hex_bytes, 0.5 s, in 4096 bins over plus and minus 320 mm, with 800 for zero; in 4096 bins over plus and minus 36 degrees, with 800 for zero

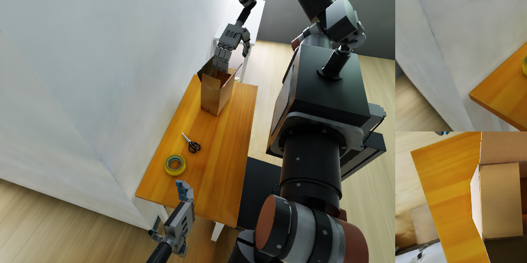R 232 654 1047, 28 91 30, 88 -37 30, 119, tips -101 -41 148, -150 -183 138, -119 -198 137, -91 -216 134. L -137 778 190, -87 34 35, 37 -2 93, 144, tips -104 36 147, -157 205 127, -127 221 127, -94 233 127. Camera 942, 0 79 61, 100 0 0

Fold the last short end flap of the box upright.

7DD7C08A6800800800269800800800800800800800800800800800800800800800800800800022800800800800800800800800800800800800
